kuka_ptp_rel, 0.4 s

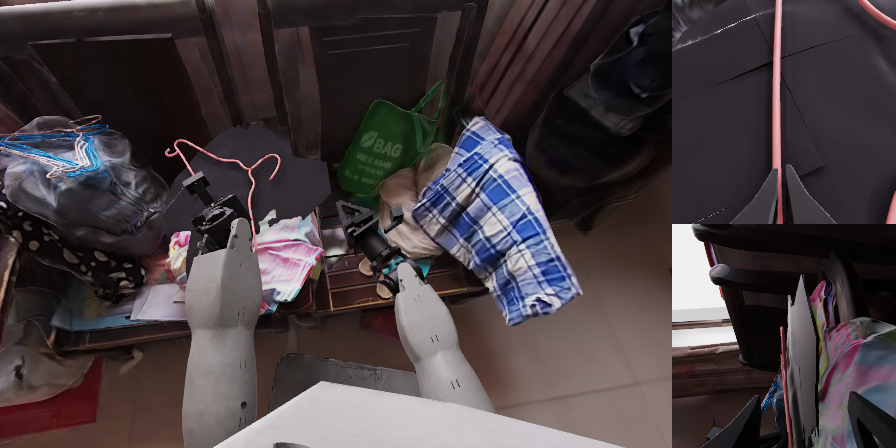R joints 11 -3 24 91 -84 -21 4, 492 105 317, 70 70 -12, -8 -8 -99, 54. L joints -16 -3 12 -114 38 45 -50, 442 384 322, 48 44 -76, 71 -71 3, 5. Torso joints -412. Base. Head 8 66. Camera 151 70 1014, 40 6 -91, 15 -99 0

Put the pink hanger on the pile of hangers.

R: PTP_REL {A1 -0.06, A2 0.00, A3 0.03, A4 -0.47, A5 0.00, A6 0.03, A7 0.63}
R: GRIP(53.2)
L: PTP_REL {A1 1.91, A2 1.98, A3 2.97, A4 -6.71, A5 9.70, A6 8.84, A7 -8.25}
L: GRIP(0.0)
SET_torso({t1 0.9})
